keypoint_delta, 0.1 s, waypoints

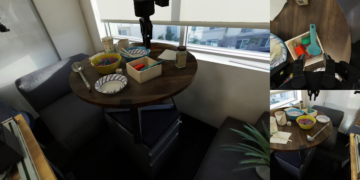R 30 184 580, 1 100 5, 15 5 -99, 42. Camera 361, -7 60 80, 99 11 0

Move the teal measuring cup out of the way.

R516498517494503494499498486
